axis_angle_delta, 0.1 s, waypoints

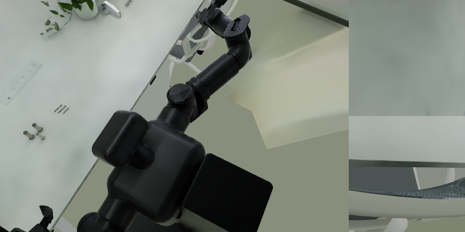R 218 -891 105, 40 -52 -75, -88 1 -48, 35. L 369 346 111, 77 -21 -61, -25 -97 2, 108. Camera -170 139 1272, 19 -35 -92, -88 -48 0

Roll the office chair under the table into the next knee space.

right position: 1.1 -0.1 0.4; rotation: -0.47 -0.60 0.65 0.9; gripper: 0.0
